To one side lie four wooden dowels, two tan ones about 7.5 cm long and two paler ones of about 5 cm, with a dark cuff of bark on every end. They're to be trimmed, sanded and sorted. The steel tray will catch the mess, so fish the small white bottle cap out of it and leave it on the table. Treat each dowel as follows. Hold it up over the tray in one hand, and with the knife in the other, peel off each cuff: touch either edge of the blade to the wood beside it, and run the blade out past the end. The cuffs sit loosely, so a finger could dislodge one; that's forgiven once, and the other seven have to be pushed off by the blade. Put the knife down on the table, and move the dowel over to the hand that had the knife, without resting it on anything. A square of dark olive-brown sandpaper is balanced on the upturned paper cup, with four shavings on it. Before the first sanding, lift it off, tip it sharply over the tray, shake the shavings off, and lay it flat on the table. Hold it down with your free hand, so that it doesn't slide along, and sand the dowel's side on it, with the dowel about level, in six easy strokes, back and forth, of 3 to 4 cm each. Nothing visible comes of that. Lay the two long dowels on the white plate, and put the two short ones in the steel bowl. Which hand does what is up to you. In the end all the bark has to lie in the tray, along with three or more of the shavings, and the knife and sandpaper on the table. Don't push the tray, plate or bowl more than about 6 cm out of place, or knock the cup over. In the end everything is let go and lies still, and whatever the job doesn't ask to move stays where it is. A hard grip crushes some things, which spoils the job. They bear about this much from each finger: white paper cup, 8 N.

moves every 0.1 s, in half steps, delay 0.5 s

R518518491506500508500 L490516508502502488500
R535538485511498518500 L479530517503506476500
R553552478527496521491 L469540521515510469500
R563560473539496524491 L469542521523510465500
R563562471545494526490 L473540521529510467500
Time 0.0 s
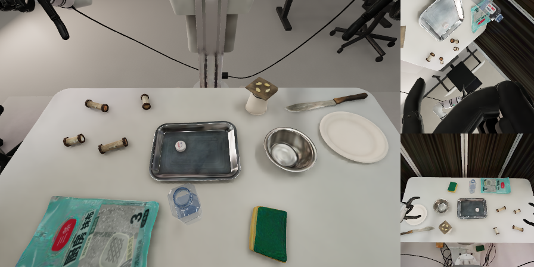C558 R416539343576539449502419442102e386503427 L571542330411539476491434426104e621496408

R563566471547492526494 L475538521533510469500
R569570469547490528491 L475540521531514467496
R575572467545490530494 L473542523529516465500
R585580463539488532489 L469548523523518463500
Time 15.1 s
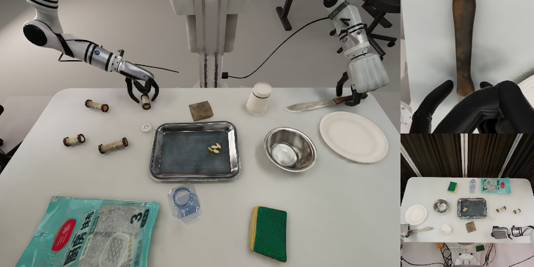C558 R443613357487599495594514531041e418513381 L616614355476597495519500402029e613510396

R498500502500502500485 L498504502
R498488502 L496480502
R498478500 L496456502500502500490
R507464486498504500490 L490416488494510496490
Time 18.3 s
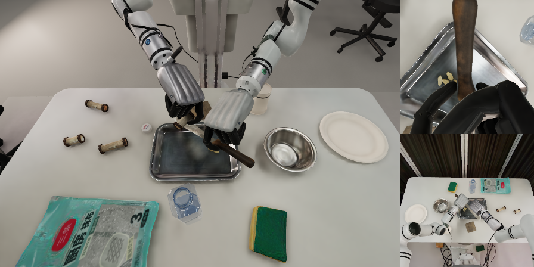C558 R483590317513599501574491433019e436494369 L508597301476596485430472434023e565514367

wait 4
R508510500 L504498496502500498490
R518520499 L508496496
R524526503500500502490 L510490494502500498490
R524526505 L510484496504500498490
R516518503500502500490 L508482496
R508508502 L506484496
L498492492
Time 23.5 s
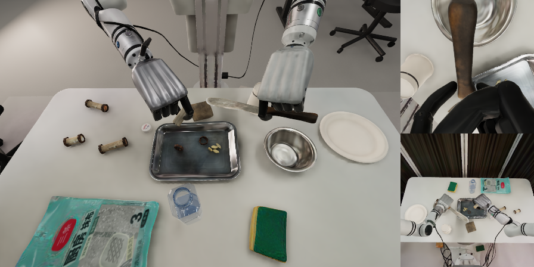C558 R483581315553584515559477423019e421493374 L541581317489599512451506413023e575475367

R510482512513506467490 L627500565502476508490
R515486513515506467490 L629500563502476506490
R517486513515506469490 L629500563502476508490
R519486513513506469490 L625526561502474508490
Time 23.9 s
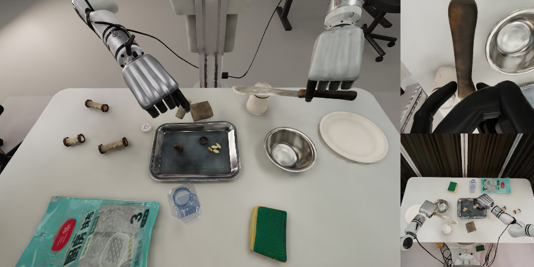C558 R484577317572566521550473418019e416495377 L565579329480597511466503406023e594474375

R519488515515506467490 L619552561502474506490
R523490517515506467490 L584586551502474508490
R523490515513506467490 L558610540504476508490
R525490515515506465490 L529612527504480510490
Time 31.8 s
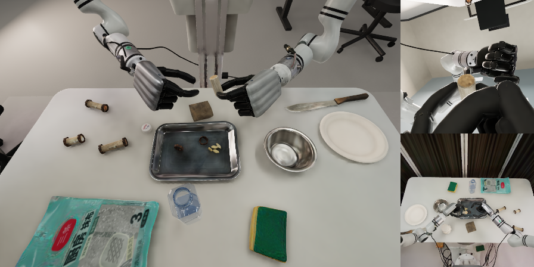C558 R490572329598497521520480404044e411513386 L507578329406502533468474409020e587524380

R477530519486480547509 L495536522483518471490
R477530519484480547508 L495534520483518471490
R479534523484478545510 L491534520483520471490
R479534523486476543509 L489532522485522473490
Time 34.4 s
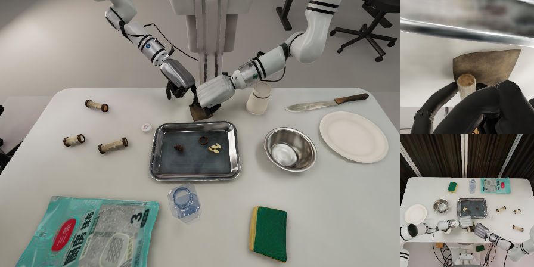C558 R475613357500599512593505462083e420510379 L499614349479586546404490475020e569516369

hold
hold
hold
hold
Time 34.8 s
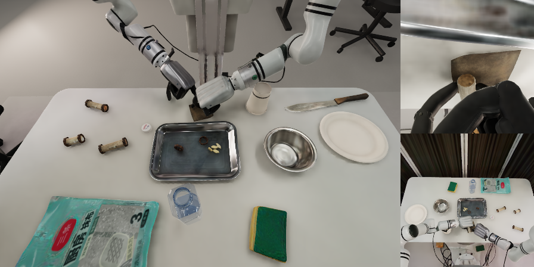C558 R475614356500599512593505462083e420511379 L499614349478586546404489475019e569517369

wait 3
L502502498
L504500494500498500490
L509500484500494500490
L513500471500490500490
L516502461500488498490
L518502459500488498490
L520502459498490498490
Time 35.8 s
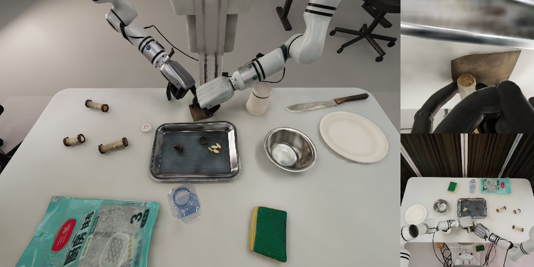C558 R475614357500599512593505462083e420511379 L499614349478586547404489475019e569517369

L522502457498490498490
L511504482498496498490
L500504504498502498490
L491500524502506500490
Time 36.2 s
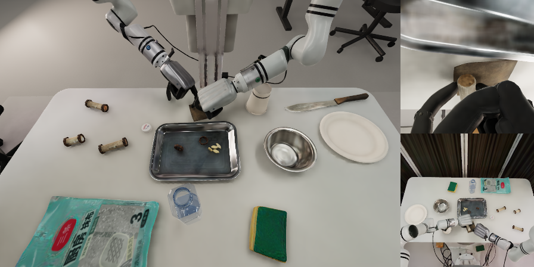C558 R475614357500599512593505462083e420511379 L500614345475585547405489470019e569518370

L487500533504508500490
L485502537504510500490
L485502537502512500490
L485502537502512500490
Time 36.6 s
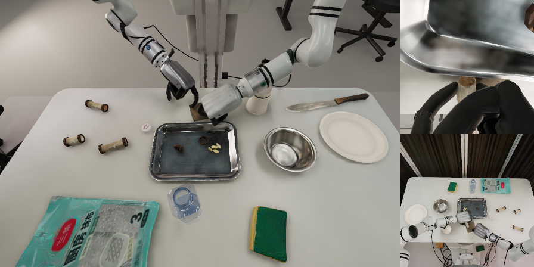C558 R475614357500599512593505462084e420511379 L503614340474586544407489466019e569518370

L485500535502510502490
L494500512502504502490
L504498492502498500490
L509498478500494500490
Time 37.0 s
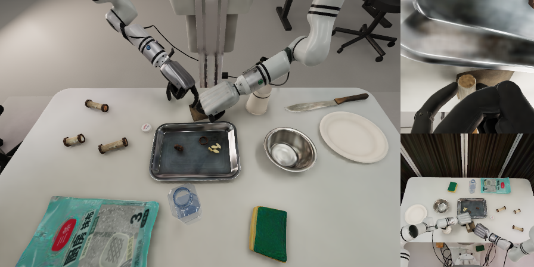C558 R475614357500599512593505462084e420511379 L501614343476585546405490469019e569518370

L513498469500492500490
L513500469500490500490
L511500474500492500490
L511500474500492500490
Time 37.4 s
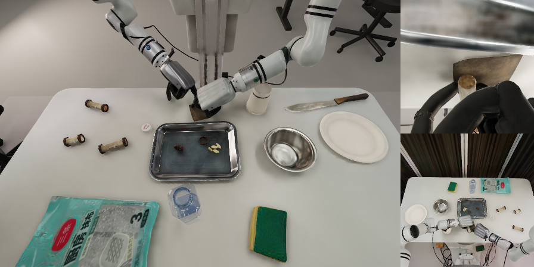C558 R475614357500599512593505462084e420511379 L499615348477584549404490473019e568518370

L515500465498492500490
L506500492500498500490
L496500512500504500490
L489500526502508500490
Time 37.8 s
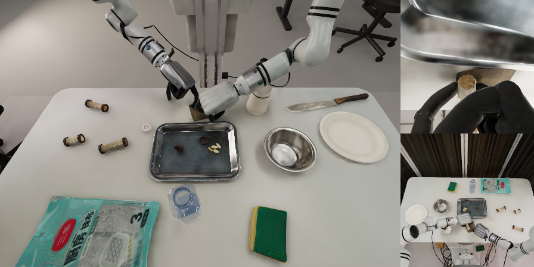C558 R475614357500599512593505462084e420511379 L501614343475584549406490469019e569518370

L487500529502510500490
L487500533502510500490
L487500533502510500490
L487500531502510500490
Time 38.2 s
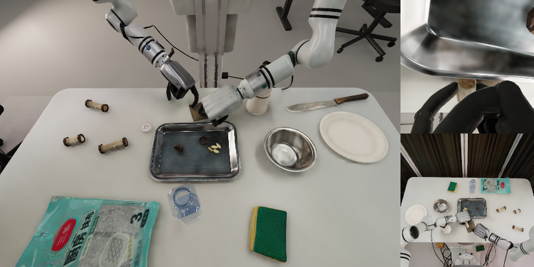C558 R475614357500599512593505462084e420511379 L503614340473584547407489465019e569519370

L487498527500508500490
L494498510500502502490
L504498490502496502490
L509498476500494500490
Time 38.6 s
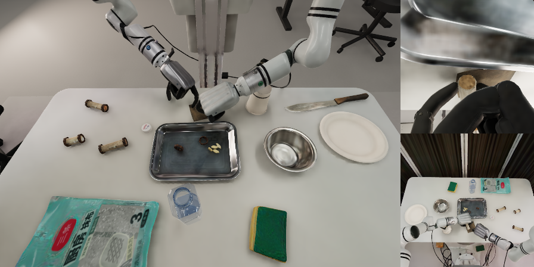C558 R475614357500599512593505462084e420511379 L501615344475583549405490470019e568518370

L509498476500494500490
L511500476500492502490
L511500474500492502490
L511500474502492500490
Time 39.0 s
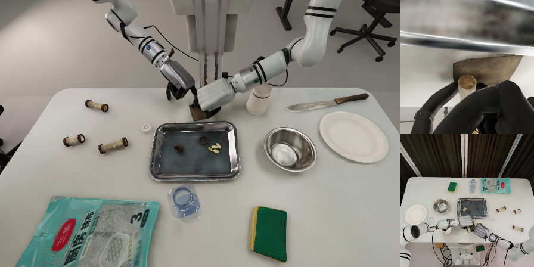C558 R475614357500599512593505462084e420511379 L499615347477583551404490473019e568518370

L515500469500492498490
L504500492500498500490
L494500512500504500490
L489500524500508500490
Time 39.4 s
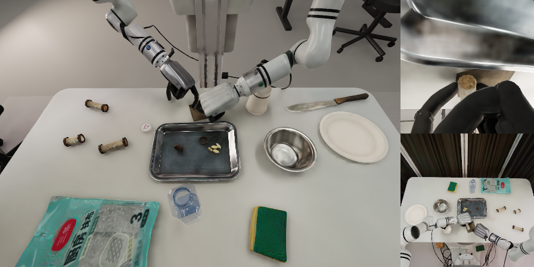C558 R475614357500599512593505462084e420511379 L501614343474582550406489468019e568519370

L485500533502510502490
L487500533502510502490
L487500533502510500490
L487498533502510500490
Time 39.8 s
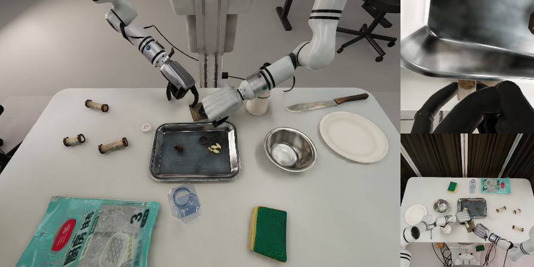C558 R475614357500599512593505462084e420511379 L503614339472582549407490465019e568520371

L489498528502510500490
L492498512
L496498506
L496498502
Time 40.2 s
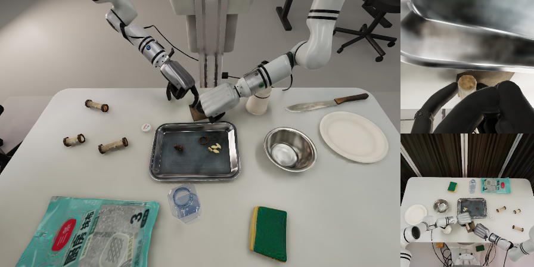C558 R475614357500599512593505462084e420511379 L501615344474582551405489470019e568520370

L496498502
L496498502
L496498502
hold
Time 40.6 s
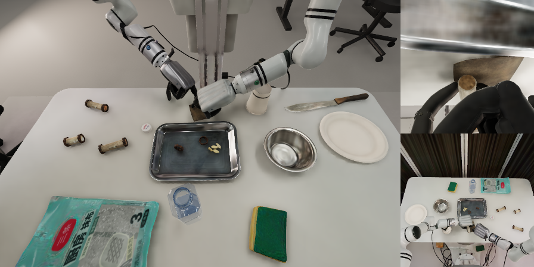C558 R475614357500599512593505462084e420511379 L499615348477582553404490474019e567519370

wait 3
R498484498 L508482494498496500490
R496470496 L514464489498494498490
R477466473496512500496 L544460458496482494490
R458468450492524498500 L571464433492474490490
R439472434492532498491 L595466420491464486490
R429474429492536500491 L603464416491462486490
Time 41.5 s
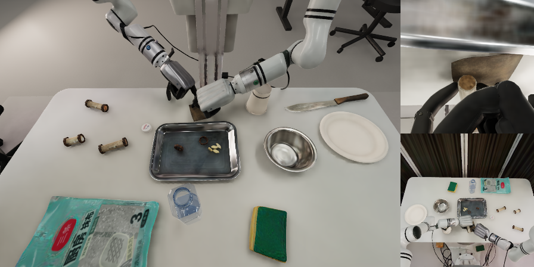C558 R474614357499599512592505462084e419511379 L499614349477581553404490475019e567518370

R423474423490538500487 L607462414493460486490
R421476423490540500491 L607462414491460486490
R419478423490540500488 L605464416491462486490
R421476423488540500491 L607468418491460486490
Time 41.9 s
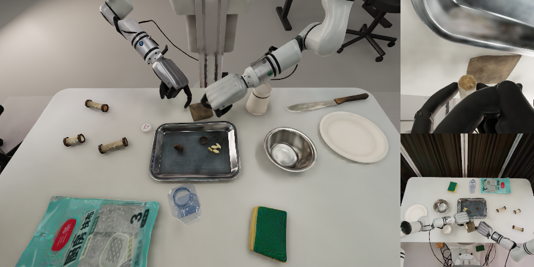C558 R467610353499599512588507453083e416507379 L508607341475585547407493464019e575508367

R423478425490538500489 L603486420491462486490
R427480429490534500493 L599502424493462486490
R433482437490530500491 L587522436494466488490
R442484442492528500494 L572534445494470492490
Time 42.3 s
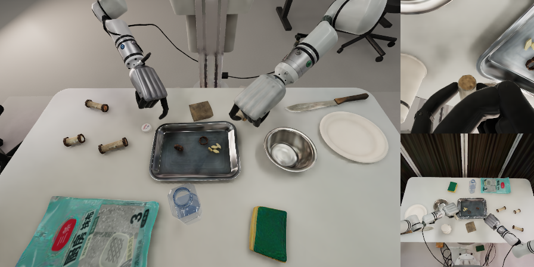C558 R451608340500600509572506431066e413504381 L528600325472590535419498441019e585498368

R452486450494524500493 L547550468496476492490
R462486455494520500495 L527554483498478492490
R472486463494516500500 L508548498500484498490
R479486467492512500500 L502538502498488500490
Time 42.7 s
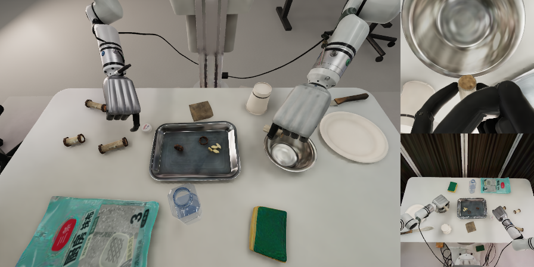C558 R435605327501600505552503415050e411503382 L548597308474594521437500422019e590495370

R491486476494506500500 L502522504498494498523
R499488486 L500510504502496500523
R504488488 L502502500500498500517
R504488488 L502502500500500500506
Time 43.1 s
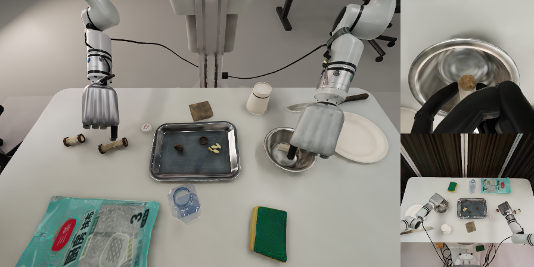C558 R425605319501600503537502407041e412503381 L557606302478597513450500413019e588503370

R504488488
R502490492 L504502502
R502494494 L504502502
R502496496
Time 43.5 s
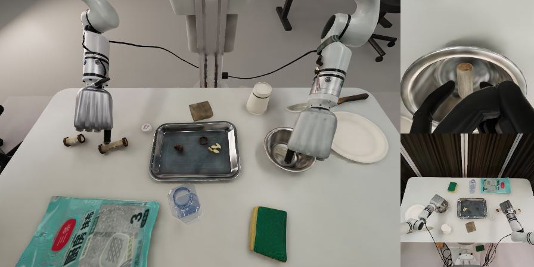C558 R422605317501600502533502406041e412504381 L556610302477597512454500411030e586507371

hold
hold
hold
L502478502
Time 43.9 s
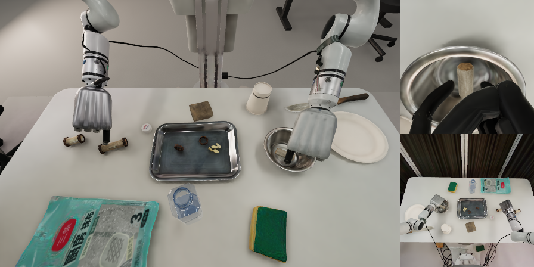C558 R423603316500600500533500406041e413503381 L556610302477597512453500412031e586507371

L504458504
L529442519498488500505
L554440538498480500505
L579464563500472502506
L597484574498470500505
L606504586500470500506
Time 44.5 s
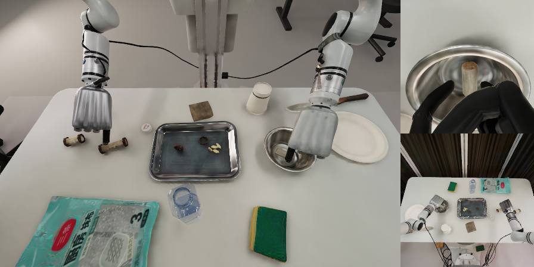C558 R423603315500600500533500406041e413503381 L557608303478597513453501411032e588504371

L601506584500470500505
L602508586500470500506
L600508586500470500506
L600508586500472498506
